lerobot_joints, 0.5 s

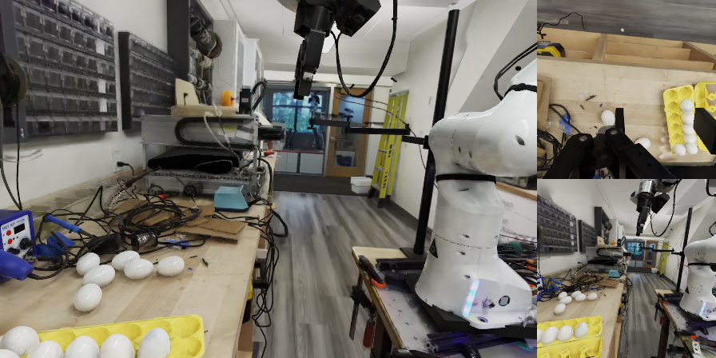R joints 1 -45 -5 -140 0 102 -8, 346 -16 432, 11 5 -99, -9 99 4, 65. Camera 376 574 382, 4 -98 -20, -100 -5 5
{"j1.pos": 0.9, "j2.pos": -45.2, "j3.pos": -4.7, "j4.pos": -139.8, "j5.pos": 0.4, "j6.pos": 102.0, "j7.pos": -8.2, "grip.pos": 74}

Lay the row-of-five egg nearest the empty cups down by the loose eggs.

{"j1.pos": 5.4, "j2.pos": -20.8, "j3.pos": 2.9, "j4.pos": -133.1, "j5.pos": 2.5, "j6.pos": 110.4, "j7.pos": -2.1, "grip.pos": 73}
